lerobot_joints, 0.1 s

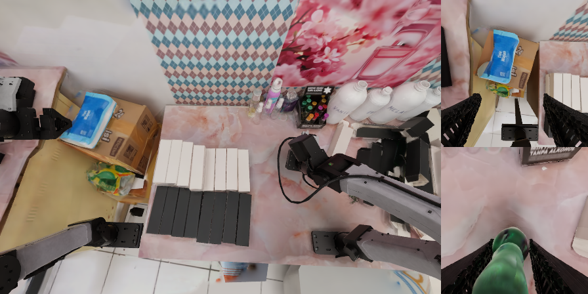R joints 36 87 45 -26 19 40, 286 -265 46, 47 -7 -88, -15 -99 0, 50. L joints 13 76 99 -84 6 10, 274 445 314, 49 0 -87, 1 -100 0, 94. Camera 67 -3 705, 36 3 -93, 3 -100 -2
{"right_j1.pos": 35.6, "right_j2.pos": 86.6, "right_j3.pos": 44.6, "right_j4.pos": -26.2, "right_j5.pos": 18.8, "right_j6.pos": 39.8, "right_grip.pos": 53, "left_j1.pos": 12.5, "left_j2.pos": 76.3, "left_j3.pos": 99.4, "left_j4.pos": -84.0, "left_j5.pos": 6.2, "left_j6.pos": 10.0, "left_grip.pos": 100}

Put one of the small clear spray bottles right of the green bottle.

{"right_j1.pos": 37.2, "right_j2.pos": 81.4, "right_j3.pos": 50.6, "right_j4.pos": -38.0, "right_j5.pos": 20.3, "right_j6.pos": 41.4, "right_grip.pos": 53, "left_j1.pos": 12.5, "left_j2.pos": 76.3, "left_j3.pos": 99.4, "left_j4.pos": -84.0, "left_j5.pos": 6.2, "left_j6.pos": 10.0, "left_grip.pos": 100}
